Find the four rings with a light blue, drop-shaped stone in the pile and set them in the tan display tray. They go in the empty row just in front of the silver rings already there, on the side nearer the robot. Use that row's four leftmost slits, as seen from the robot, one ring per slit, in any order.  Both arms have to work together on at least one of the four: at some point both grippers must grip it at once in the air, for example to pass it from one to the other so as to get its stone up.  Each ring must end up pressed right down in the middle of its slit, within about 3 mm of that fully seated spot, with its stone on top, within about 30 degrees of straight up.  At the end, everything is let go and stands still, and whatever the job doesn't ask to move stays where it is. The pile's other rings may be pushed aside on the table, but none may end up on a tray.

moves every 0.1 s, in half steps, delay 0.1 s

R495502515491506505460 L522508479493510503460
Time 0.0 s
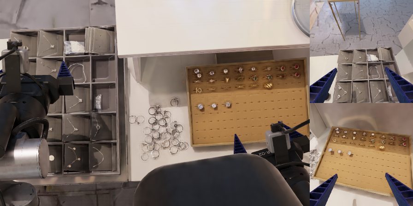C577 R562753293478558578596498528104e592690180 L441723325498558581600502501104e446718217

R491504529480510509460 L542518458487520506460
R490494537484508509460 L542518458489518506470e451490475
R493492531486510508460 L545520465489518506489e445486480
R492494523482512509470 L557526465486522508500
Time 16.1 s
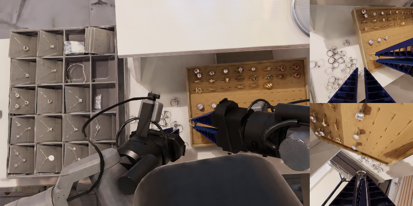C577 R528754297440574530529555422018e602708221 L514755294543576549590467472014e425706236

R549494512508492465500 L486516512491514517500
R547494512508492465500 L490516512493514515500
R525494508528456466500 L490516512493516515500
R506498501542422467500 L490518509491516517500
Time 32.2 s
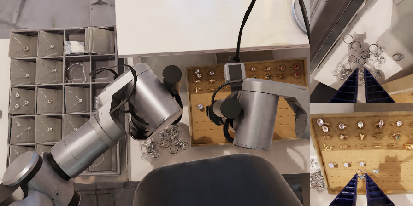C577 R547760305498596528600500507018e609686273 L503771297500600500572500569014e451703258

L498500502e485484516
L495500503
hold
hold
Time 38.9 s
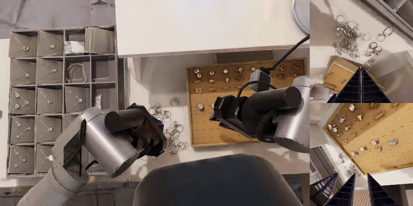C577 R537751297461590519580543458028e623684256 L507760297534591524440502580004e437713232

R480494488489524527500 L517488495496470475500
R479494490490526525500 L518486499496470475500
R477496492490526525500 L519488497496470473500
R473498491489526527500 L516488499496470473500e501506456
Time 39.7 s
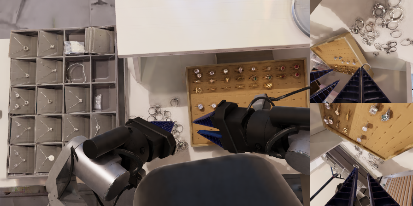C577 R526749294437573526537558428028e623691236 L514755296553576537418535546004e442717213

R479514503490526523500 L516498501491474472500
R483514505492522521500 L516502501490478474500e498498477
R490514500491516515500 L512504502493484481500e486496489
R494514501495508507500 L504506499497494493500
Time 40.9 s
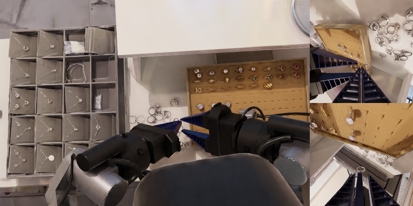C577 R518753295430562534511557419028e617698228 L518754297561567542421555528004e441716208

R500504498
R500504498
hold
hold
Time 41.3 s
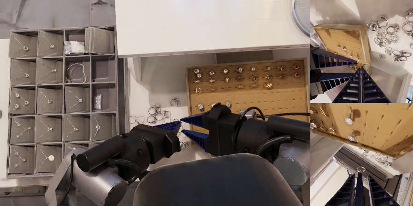C577 R518754295430563534512557418028e617699228 L518754296561567542421555528004e441716208

hold
R497504504
R493506505498502502500
R491506505495502503500
R491506505495502503500
R491506505
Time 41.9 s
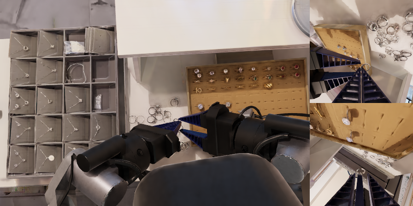C577 R517755296429563533510555417028e616699229 L518754296561567542421555528004e440716208

R491506503
R496502501500500500494
R500500502500500500494
R500498502500500500487
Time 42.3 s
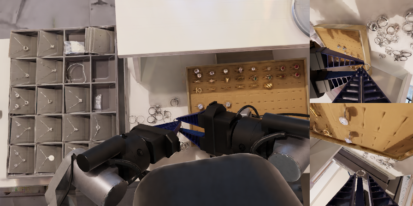C577 R516756296429562533510555417024e615701229 L518754296561567542421555528004e440716208

R500498502500500500487
R500500500500500500490
R500500500500500500491
R500500500500500500494
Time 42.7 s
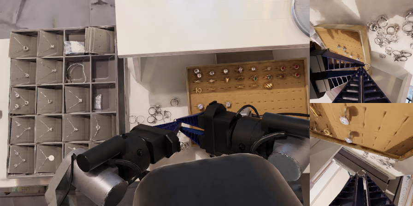C577 R516756297429562533510555417018e615701229 L518754296561567542421555528004e440716208

R500500500500500500504
hold
hold
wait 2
L500500502500500500514
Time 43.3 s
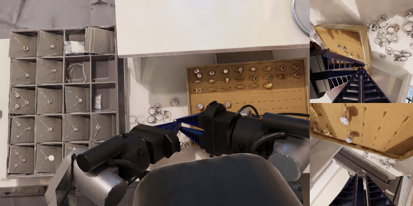C577 R516756297429562533510555417018e615701229 L518754296561567542421555528004e440716208

L500500500500500500509
L500500500500500500505
hold
hold
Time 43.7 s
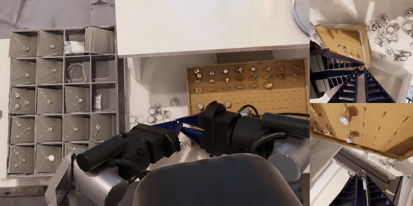C577 R516756297429562533510555417018e615701229 L517754297561567542421555528014e440716208

hold
L493492495
L486484489
R513494498505496485500 L484492501504510513500
R527488498507494469500 L485504514510520526500
R528480503510492465500 L493510527513524531500
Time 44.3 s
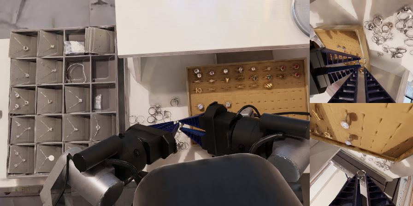C577 R518756296434568533515554418018e615701230 L515753296559569541419549533014e438716210

R529484507510490465500 L499520528511524532500
R531488509510488465500 L501522529509526530500
R531492509508488465500 L504522527507526530500
R531496509506486465500 L504524527507526530500
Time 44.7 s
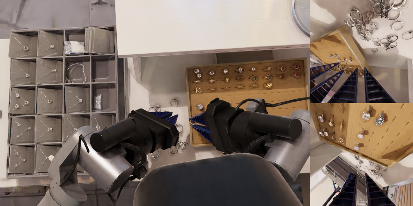C577 R526754297452581533535552422018e614700237 L514756302550578537418528550014e437715224

R531496511504486464500 L505524527507528530500
R517496507520452465500 L501514516523554532500
R499496504534416465500e510470559 L501504506539582535500
R498498500536406466500e511466555 L496502501544590538500
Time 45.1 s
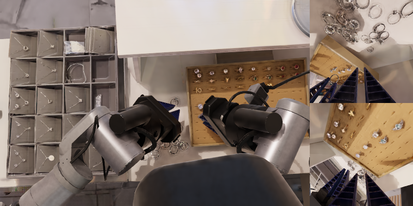C577 R530754299466588532574547451018e614697250 L515760306543584533443496582014e435709238

R500500500536408466500 L500500502546590538500
R515502505520440465500 L500510512527564533500
R527504509504474464500 L500522522509536528500
R530506515500486464500 L504524527504528527500
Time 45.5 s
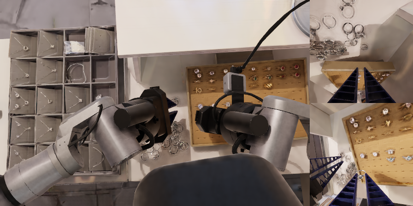C577 R534754300475592531596528496018e612692261 L515762308538587531491470595014e431702249

R528508515500486464500 L502526525503530529500
R515506509499490480500 L501516516501516516500
R509510508497492483500 L500514512500514514500
R513516508496492477500 L500518512499518516500
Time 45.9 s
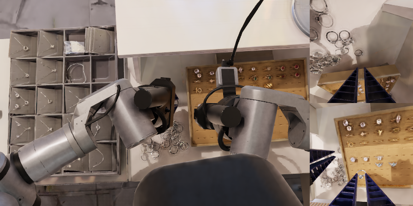C577 R537755302489595529599511502018e606692270 L516765312530591528509469595014e436698257

R510514510497492479500 L504516515501518516500
R507508505500494488500e487480530 L499512508500510510500
R504508503e500476522 L501510504499510508500
R503508505 L501510504499510508500
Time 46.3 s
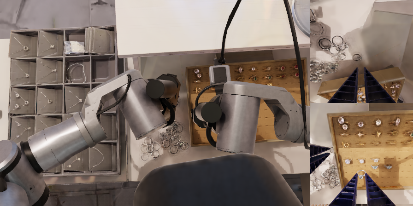C577 R539758303498596528600500507018e602691275 L516768314525594525522470593014e441696262

R501510504 L501510506498510510500
R501510504 L499512506498510510500
R499510504 L501512506501510508500
R500510502e502486513 L501510504501510508500
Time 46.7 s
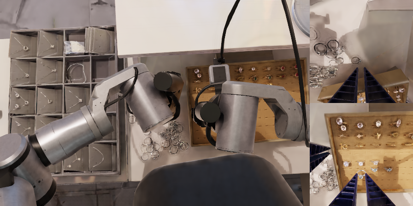C577 R539760304499596528600499507018e602689276 L516770315521595523530472591014e445695265

R500506500e502484513 L502506502499506506500
R504502503
hold
hold
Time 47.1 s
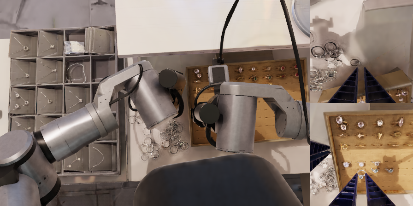C577 R539761304499596528600499507018e602688277 L517771316519596522533473590014e446694266

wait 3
R502504502 L496506497
R499506504 L494512497
R500506502 L496512497
R498506498 L496510501
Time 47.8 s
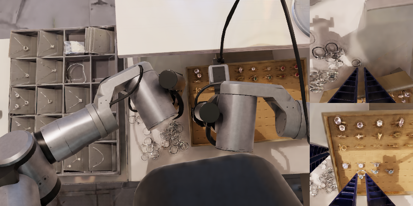C577 R539761304499596528600499507018e602688277 L516772315519596522534473590014e446694265

R499508496 L500512502
R499510496e501492506 L502514502
R498510498e499490508 L504512501
R501508504 L502510502
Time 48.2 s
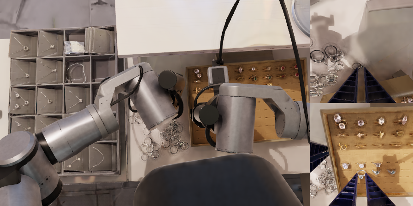C577 R539763304498596528600500507018e602688277 L516774316519596522534473590014e447695265

R502504502 L502508500500500498495
L500504500500500498495
L498502500500500500495e497494506
L498502502500500500495e497492506
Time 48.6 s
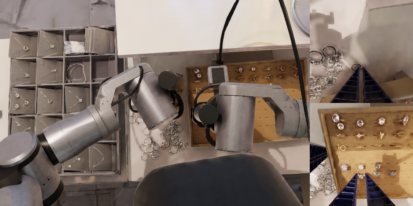C577 R539764304499596528600499507018e602687278 L517775316520596521534473590008e447695265

L497500504502500500495
hold
hold
hold
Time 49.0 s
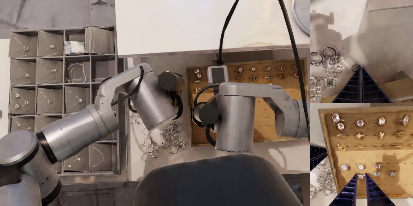C577 R539764304499596528600499507018e602687278 L517775316519596522534472590005e447694265

L500500500500500500507
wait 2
R500504500 L500494498
R500508502 L498488498
R500508502 L498490500
R500506500 L498490500
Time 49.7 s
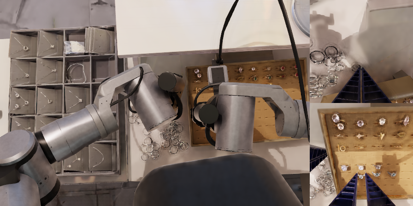C577 R539764305499596528600499507018e602687278 L516774315519596522534473590005e446694266

R498506500 L498488500
R498506500 L498486500
R500506500 L498486500
R500506500 L498486500
